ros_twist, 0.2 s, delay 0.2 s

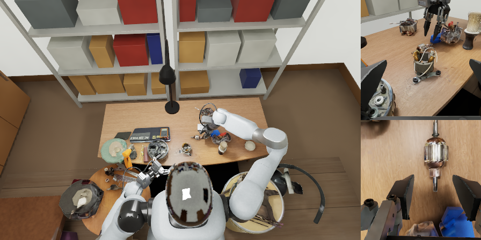R 536 -152 228, 6 28 -96, 99 -11 3, 47. L 343 81 328, 68 -70 -21, -72 -70 0, 98. Camera -100 24 1556, 50 -2 -86, -5 -100 -1

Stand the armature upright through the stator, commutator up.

right_twist: {linear: {x: -0.005, y: -0.001, z: 0.001}, angular: {x: 0.01, y: -0.01, z: -0.01}}
right_gripper: {position: 0.046}
left_twist: {linear: {x: 0.000, y: 0.000, z: 0.000}, angular: {x: 0.00, y: 0.00, z: 0.00}}
left_gripper: {position: 0.098}
